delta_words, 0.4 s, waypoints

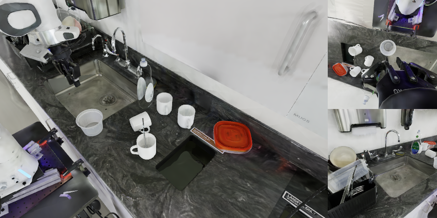R -351 516 657, 14 98 -11, -81 17 55, 32. Camera 924, 1 71 70, 100 -1 0

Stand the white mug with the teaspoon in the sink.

R right 145 down 49 near 83 tipaway 3 cw 5 tipleft 3 open 1
